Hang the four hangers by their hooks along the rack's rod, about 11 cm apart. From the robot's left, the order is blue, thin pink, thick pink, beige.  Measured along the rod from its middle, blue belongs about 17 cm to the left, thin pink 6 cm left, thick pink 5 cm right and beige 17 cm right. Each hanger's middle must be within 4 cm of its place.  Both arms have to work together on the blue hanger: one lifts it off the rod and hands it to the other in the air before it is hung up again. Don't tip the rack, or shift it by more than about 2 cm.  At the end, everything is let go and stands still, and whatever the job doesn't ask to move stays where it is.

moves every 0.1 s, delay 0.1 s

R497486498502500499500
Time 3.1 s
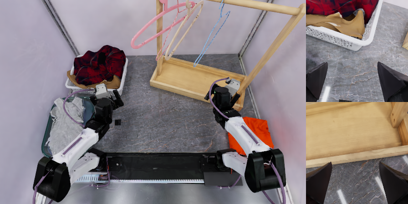C561 R581708374535546581588514455084 L436704375487530594597485518085

R493472496503500497500
R490449493506500495500
R486424493511500493500
R486407494515502492500
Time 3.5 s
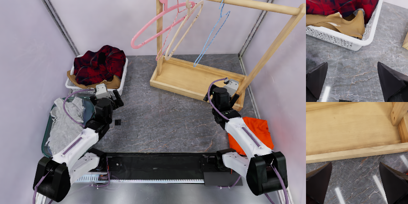C561 R578702372533545583590512458084 L436704375487530594597485518085

R494429494511504494500
R497436491508505492500
R497440490506505491500
R489426490509504489500
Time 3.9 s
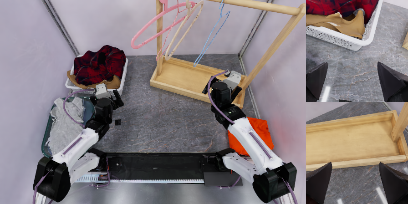C561 R574684371535535587590513459084 L436704375487530594597485518085

R484415493512503489492
R485415494512505488492
R485420494511506487487
R485421493511507486492
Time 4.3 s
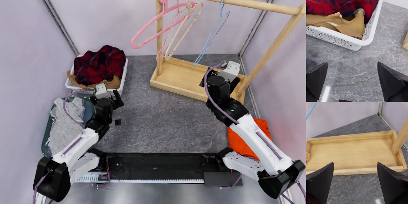C561 R565661371534521591592511463076 L436704375487530594597485518085

R483422497512507486485
R482421502512507487490
R483437516510509491488
R485452525508511495494
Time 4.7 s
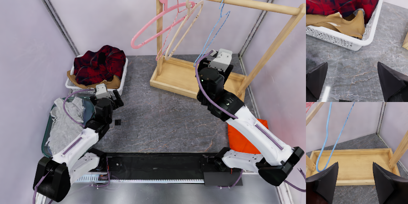C561 R556641372537508593593502463060 L436704375487530594597485518085

R486466532506512498500
R491476522504509499500
R498481523504509501500
R504484521504509502500
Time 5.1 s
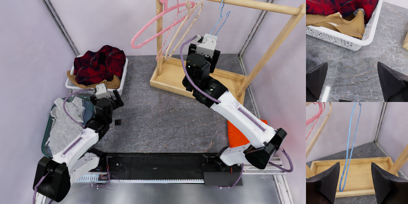C561 R549636382544503590590497456055 L436704375487530594597485518085

R506484524505510503500
R504488524504509503500
R502490519503506502500
R504488514504505502495
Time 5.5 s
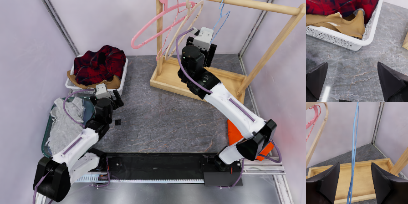C561 R549636390551503586586497450055 L436704375487530594597485518085

R507486510504503503495
R507485508505503503500
R507486508504502503500
R504487508504501503500
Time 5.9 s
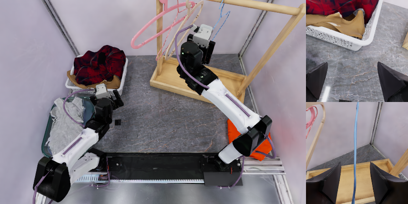C561 R551636394554502584584498446051 L436704375487530594597485518085

R503489509503500502500
R503489509504500502500
R501488507504499502500
R500487505504499502500
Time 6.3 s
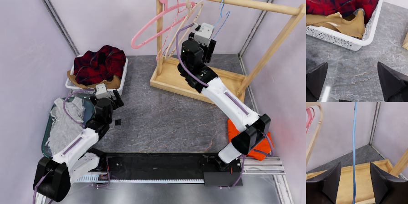C561 R552637396555502583583498445051 L436704375487530594597485518085

R499488503503499502500
R499488502503499502500
R499488502503499502500
R499488502503499502500
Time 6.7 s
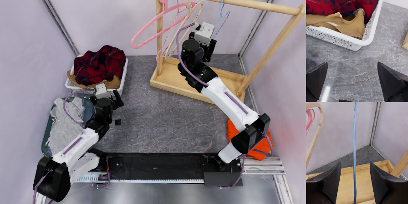C561 R552636397555502583583499445051 L436704375487530594597485518085

R499489501
R500493501
R500497501
hold
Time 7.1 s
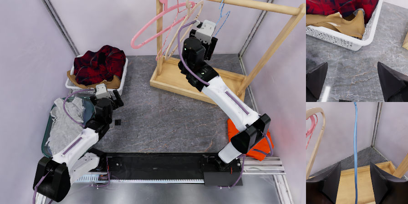C561 R552634397555501584584502445051 L436704375487530594597485518085

hold
hold
hold
hold
R508499512500500500487
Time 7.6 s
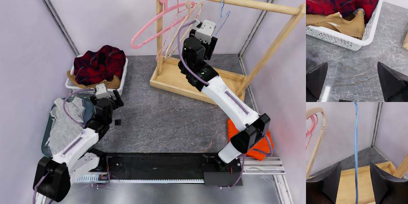C561 R552634397555501584584501445051 L436704375487530594597485518085

R515499523500500500487
R515500523499500499491
R513503523499499499489
R508503520498497499490
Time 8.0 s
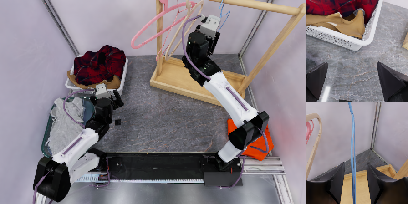C561 R558633403557500582582502443037 L436704375487530594597485518085

R506501519499497499493
R504501513499498499472
R503504506498499499472
R499504501498498499482
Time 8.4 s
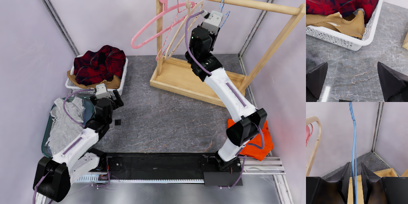C561 R560633408556500583583502444011 L436704375487530594597485518085

R498503500
R499502500
R499502499
R499489499
